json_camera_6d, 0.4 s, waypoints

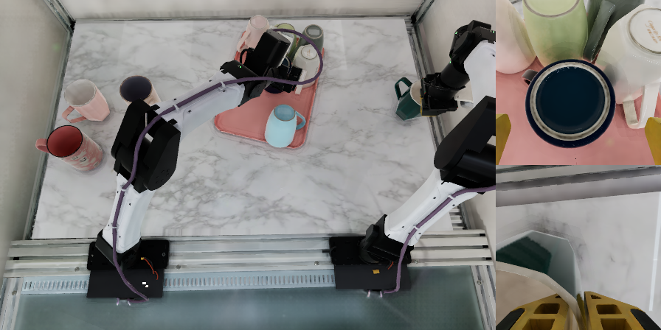R 469 -149 803, 10 31 94, -6 95 -31, 7. L 78 -268 824, 32 -43 84, 90 42 -13, 92. Camera 810, 0 -32 -95
{"right": {"position": [0.469, -0.149, 0.803], "rotation": [0.993, 0.022, -0.114, -0.057, 0.949, -0.310], "gripper": 0.007}, "left": {"position": [0.078, -0.268, 0.824], "rotation": [0.293, -0.802, -0.520, 0.899, 0.416, -0.135], "gripper": 0.092}}

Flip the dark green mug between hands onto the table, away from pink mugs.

{"right": {"position": [0.467, -0.144, 0.801], "rotation": [0.994, 0.022, -0.107, -0.057, 0.942, -0.331], "gripper": 0.000}, "left": {"position": [0.077, -0.272, 0.820], "rotation": [0.281, -0.800, -0.530, 0.902, 0.409, -0.139], "gripper": 0.093}}
